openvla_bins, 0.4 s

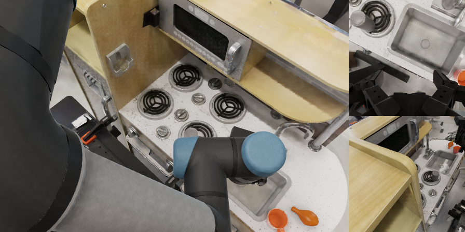R 149 155 780, -2 32 95, 95 30 -8, 83. Camera 921, 0 -50 -87

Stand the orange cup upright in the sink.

204 180 129 102 133 134 251
